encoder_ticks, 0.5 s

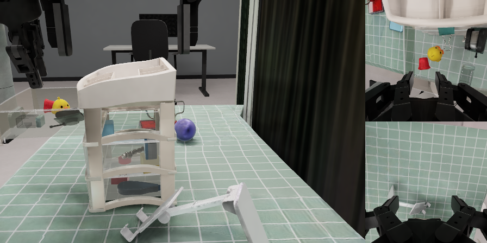R joints -8 -10 -12 -129 -2 119 21, 463 -419 293, 0 0 -100, -99 -10 0, 85. L joints 24 -36 -77 -134 -20 107 -86, 255 -67 223, 2 37 -93, 10 -93 -37, 36. Camera 493 -677 308, 6 96 -29, 100 -6 0
1961,1938,1911,585,2020,3404,2289,85,2326,1633,1169,522,1818,3267,1068,36

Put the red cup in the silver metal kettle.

1961,1940,1909,587,2020,3403,2286,85,2370,1656,1126,517,1821,3279,1076,37
